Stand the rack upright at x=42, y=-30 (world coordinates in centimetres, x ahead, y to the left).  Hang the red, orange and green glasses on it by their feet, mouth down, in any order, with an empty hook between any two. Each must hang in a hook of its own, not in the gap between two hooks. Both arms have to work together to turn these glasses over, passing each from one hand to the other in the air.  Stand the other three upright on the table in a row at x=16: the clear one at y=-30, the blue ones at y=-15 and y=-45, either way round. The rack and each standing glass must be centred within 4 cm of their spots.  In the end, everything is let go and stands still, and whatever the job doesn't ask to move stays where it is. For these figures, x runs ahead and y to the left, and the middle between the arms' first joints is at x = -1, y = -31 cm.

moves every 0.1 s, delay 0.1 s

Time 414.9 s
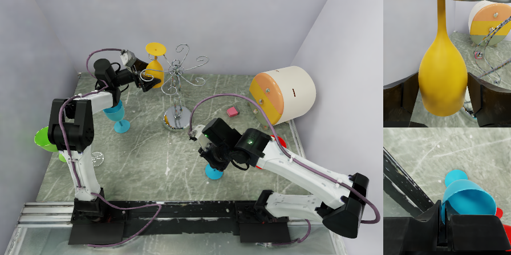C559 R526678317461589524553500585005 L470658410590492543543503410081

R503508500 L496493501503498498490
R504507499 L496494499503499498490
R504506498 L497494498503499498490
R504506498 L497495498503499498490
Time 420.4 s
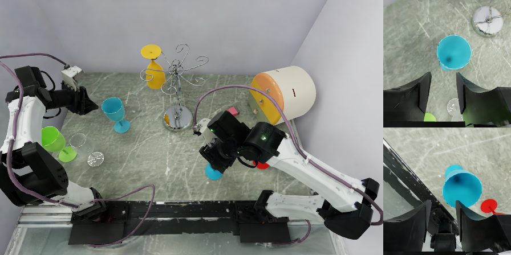C559 R529667316461588526555499584043 L412662370551558564582491443044

L469494457486494511500
L470495456485494511500
L471496457486494511500
L471499457485494511500
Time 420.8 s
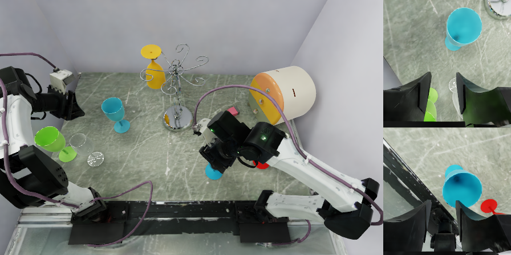C559 R529667316461588526555499584043 L401661360539570560587493452044

L471501456485494511500
L471501457485495511500
L481499468489497508500
L484500471491498507500
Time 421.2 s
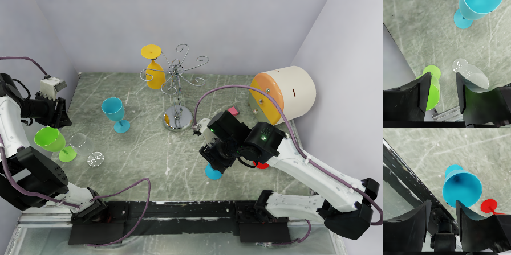C559 R529667316461588526555499584043 L392663350527581552592496460044

L487501475492499506500
L486501475492499506500
L488501476493499505500
L491500479494499504500
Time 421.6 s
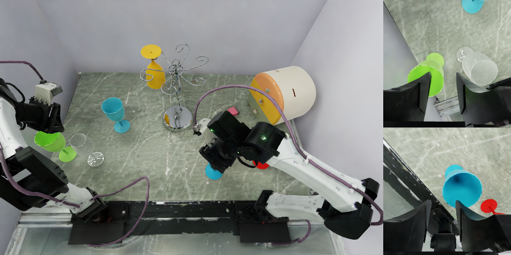C559 R529667316461588526555499584043 L386664344520586547593499464044

L494500481495500503500
L497499485496500502500
L499499485496501501500
L500500485496501501500
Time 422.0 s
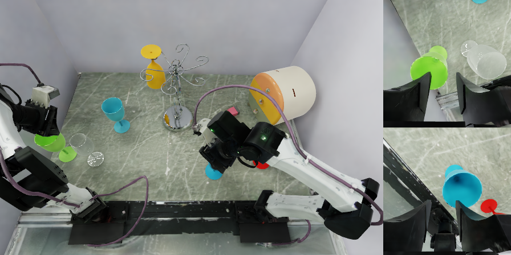C559 R529667316461588526555499584043 L383665341515588545594501465044

L499501484495500501500
L498501484495500501500
L500501485495500500500
L502501486496501499500
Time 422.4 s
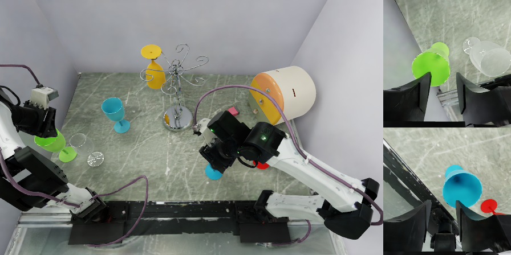C559 R528667316461588526555499584043 L381666340513589543594502466044

L504500488497501499500
L505500489497502499500
L506500490497502498500
L506500490498502498500
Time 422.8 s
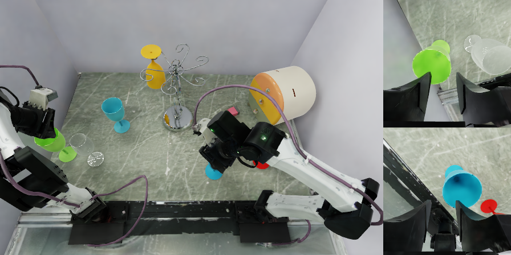C559 R528667316461588527555499584043 L381666339512590542594503467044

L506500492
L504499494
L504500497
L503501499
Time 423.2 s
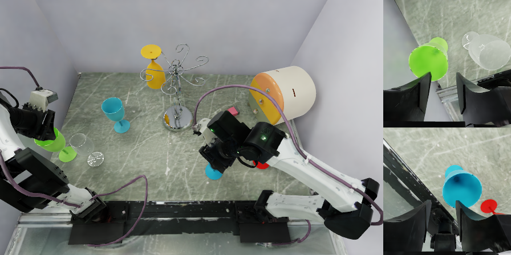C559 R528667316461588527555499584043 L382665337513591540594502466044

L501502501
hold
hold
hold
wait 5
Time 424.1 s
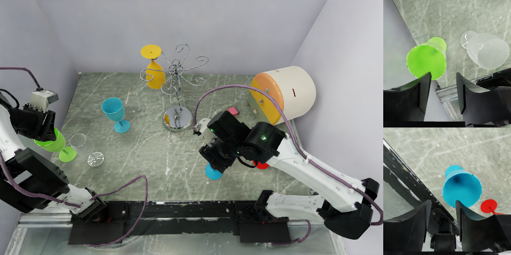C559 R528667316461588527555499584043 L382665336514591540594501465044

L500508502
L501515503
L502526505500499499500
L501530508
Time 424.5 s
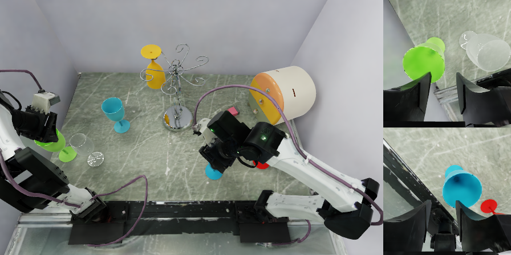C559 R528667316461588527555499584043 L383669336516591539594499465044

L500520509
L499516511503499502500
L498512512503498502500
L500508510503499502500
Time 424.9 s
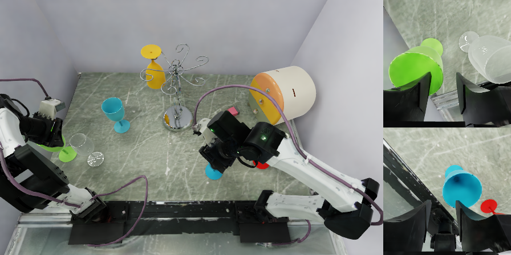C559 R528667316461588527555499584043 L383678336517591538594497466044

L501504508
L500499507502500502460
L500497506502500502460
L501497504501500501469
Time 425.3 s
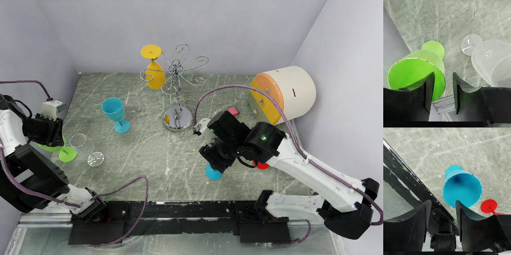C559 R528667316461588527555499584043 L383680337516591539594498467019

L502498503501500501495
L501498502500500501495
L500498502500499501495
L499494501
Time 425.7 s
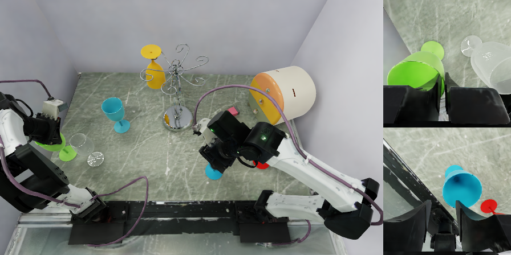C559 R528667316461588527555499584043 L383680338516590539594498466006

L498490500
L498482500
L498473500
L497471500
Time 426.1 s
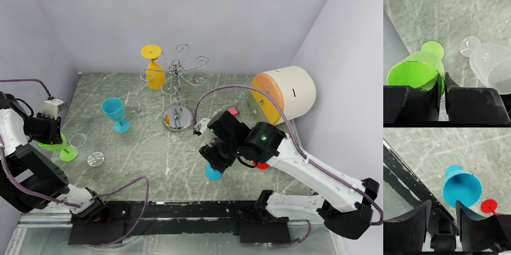C559 R528667316461588527555499584043 L384679338516590539594497467006

L498474499
L500485496
L501491496
L500494497
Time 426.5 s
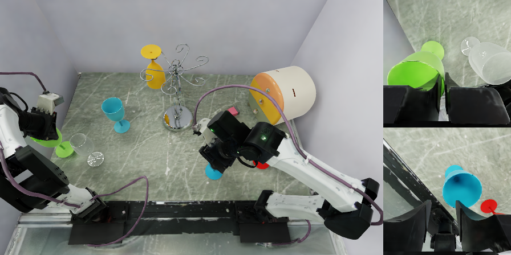C559 R528667316461588527555499584043 L383673339515590541594499467006

L499494498
L498494499
L498493499
L497494500
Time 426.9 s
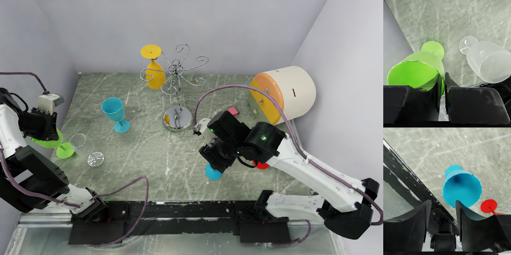C559 R528667316461588527555499584043 L384672338516590540594498467006

L498497499
L498500499
L499502499
L499502499
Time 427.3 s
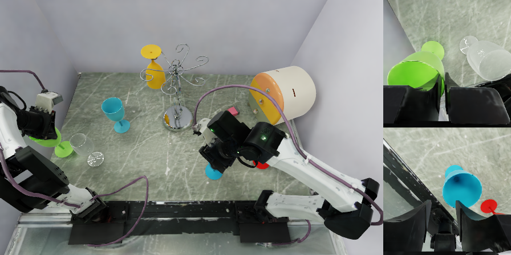C559 R528667316461588527555499584043 L383671338515590540595499467006

L499502500
L499502500
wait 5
R500499500499501501500 L502498493
R499497500499503503500 L505496486500498501495
R498494500499505506500 L511493473500496502495
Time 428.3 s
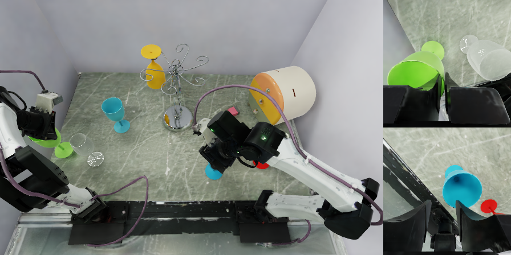C559 R528667316461588526555499584043 L383671338515591540595499468006

R497491500498507509500 L517490461499494503495
R496488500498509511500 L521489452498492503495
R495486499498510513500 L526492452498490502495
R494486498498510514500 L529497454497490500495
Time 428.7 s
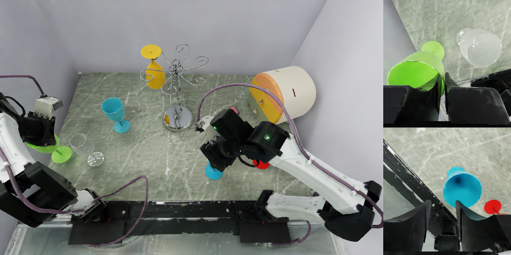C559 R528665316457586527559504581043 L387667329509590542596504471006

R493487498498510514500 L532501454496490498495
R495490499498509512500 L525503464496491497495
R495493499497509511500 L529505469497492496495
R495495500496509511500 L535506472497493495495
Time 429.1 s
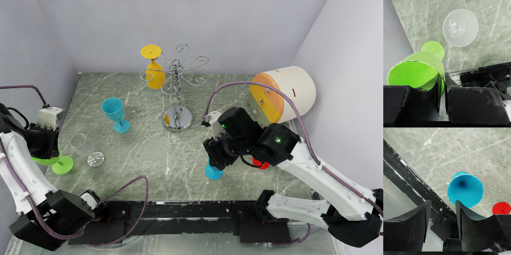C559 R526660316450581531565512575043 L395664318504590542597506478006

R494496499496510512500 L542507471498493494495
R495498499496508510500 L535505477498494495495
R495500498496508511500 L538505484499495492495
R495501499496508511500 L540505490500497490495
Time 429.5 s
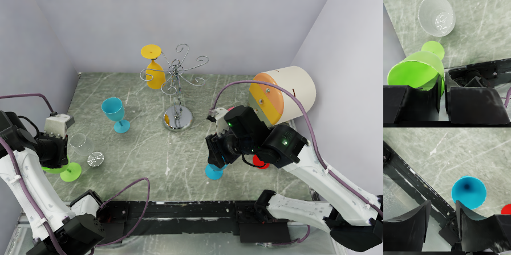C559 R525657316444575534569520570043 L405663311503589545598506482006

R495501500495509512500 L547506493501498488495
R496501499496507510500 L536506493501497490495
R494500500496508511540 L537502499502498489495
R494501500496508512540 L537500505503499488495
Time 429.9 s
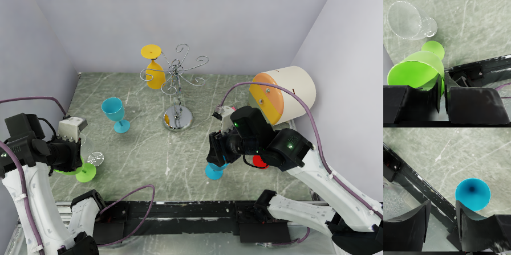C559 R524656317439570537571529564048 L417663310510588547598500479006

R493502501495509513533 L543500511504502487495
R493501502495510514506 L544497516507502487495
R492499503495510515500 L541494521510500487495
R492499503495510515500 L538492525511500488495
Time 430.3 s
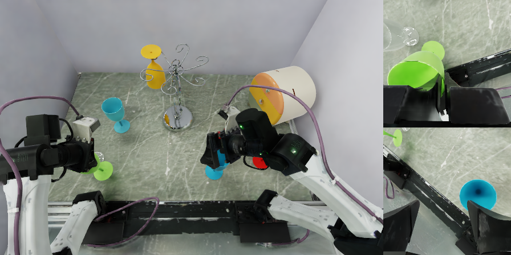C559 R523655317435564540573539557086 L430662311524584548595490470006

R493498503495510515500 L538490528514500488495
R493498503495510516500 L539488531516500488495
R493498503495510515500 L537488531517500489495
R493498504495511516500 L538485532519500488495
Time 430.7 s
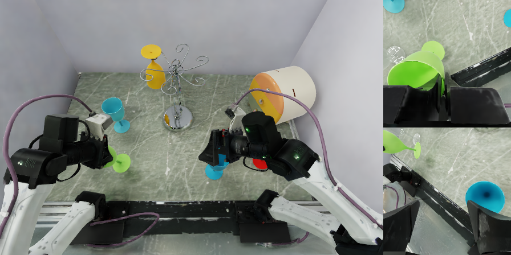C559 R521653318431557544572550548086 L443661315537576553591484461006

R492497504494511517500 L539483533521500487495
R493499505495510515500 L533484530520499488495
R494497506495511516500 L536481529523499487495
R494496507495512518500 L538478530525499485495
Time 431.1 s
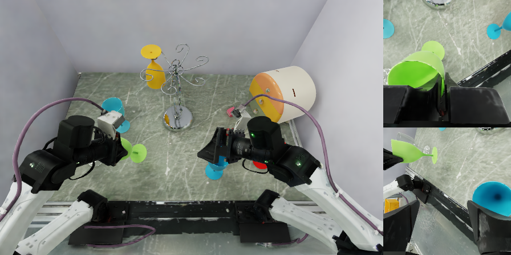C559 R520652318427549549568562539086 L454659320547565560586482452006

R495498506495510515500 L530480526521498487495
R495497507495511516500 L532477524523498485495
R495496509495512517500 L533473524525497484495
R495497511494514520500 L541472521529500482495
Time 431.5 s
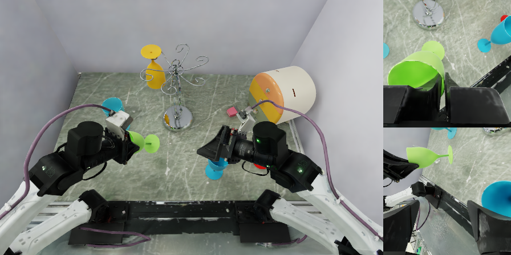C559 R519649318425539553560573531086 L463657324554550567583483446006

R496498512494515521500 L546469518530501480495
R496495514494516522500 L545464518530500478495
R495494514494516523500 L546459516530499477495
R495494511496512518500 L533461515525498481495
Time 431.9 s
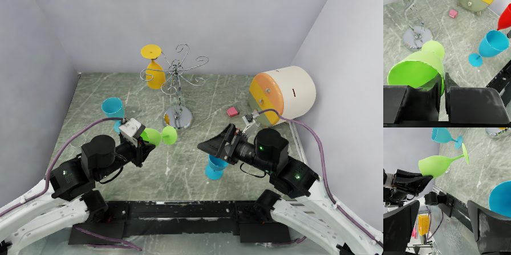C559 R518648321426529560549585519086 L477656325565530570576486436006

R496495511496511518500 L533461513524498482495
R497494511496512519500 L533460511523499482495
R497497509497510516500 L526465508520498484495
R497497509496510517500 L531466504520500484495
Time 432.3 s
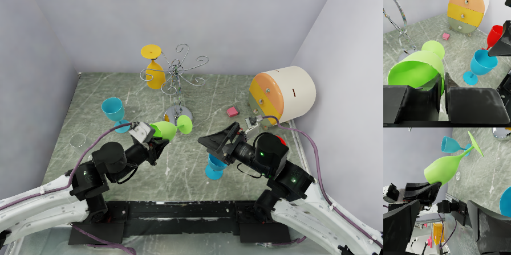C559 R517647323428520566536593511086 L489651328569510572572490432006

R498494511496511519500 L530466504521500483495
R499496510497510515500 L522466503518499484495
R500496509497510516500 L522466501518499484495
R501495509497510516500 L518467500517499484495
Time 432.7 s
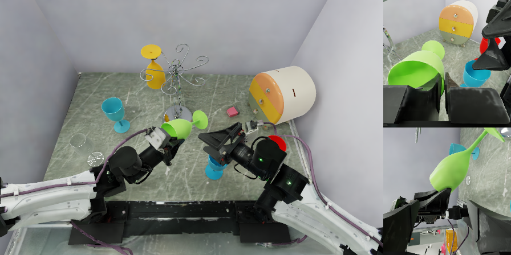C559 R516645325431513571523597505086 L501650328572498570569495428006

R501497508497509516500 L519467499516499484495
R502498508496509514500 L516474499515499486495
R502497507497508513500 L510475498513498486495
R502497506497507511500 L506475498512498486495
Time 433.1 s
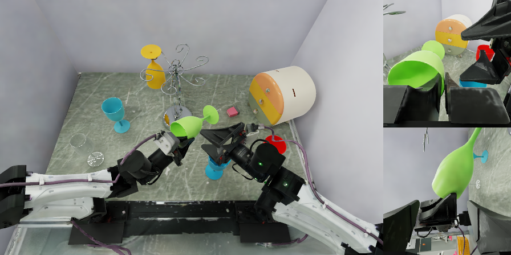C559 R516643327435507575511599500086 L509647328572485568568499427006

R502501505498506509500 L503477498510498487495
R502503504498505508500 L501479498509498489495
R501505503498504506500 L499482498508498490495
R501505502498504506500 L500483498507499491495
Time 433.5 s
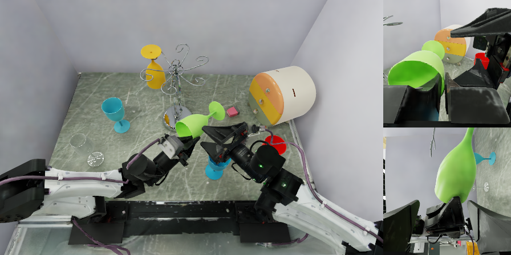C559 R516641328438503578503600498086 L512645328571477566568500427006

R501504502498504506500 L501485497507499491495
R501505502498504505500 L500486497507499491495
R501507502499503503500 L498485497506499492495
R501508502499502502500 L495484498505499492495
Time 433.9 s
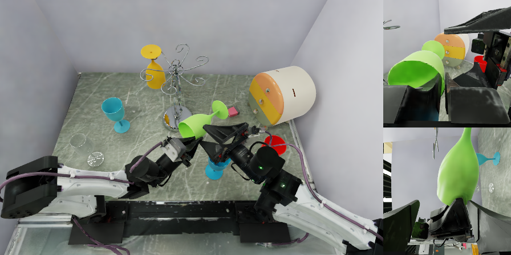C559 R516640328439501579497600497086 L515645327571472565568502427006

R500509501 L493483499504499493495
R500510501 L493486499503499494495
R500508501 L494488499502499495495
R500504500 L494490499502499495495
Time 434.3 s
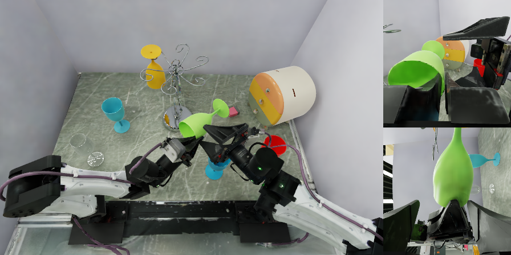C559 R517642329440501580497600496086 L515643327570469565568501427006

L495492499501499496495
L496495499
L497499499
L498501499
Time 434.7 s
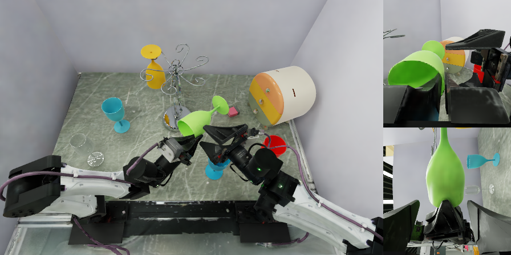C559 R517642329441500580496600496086 L514641327568465565569500428006

hold
hold
hold
L501502500
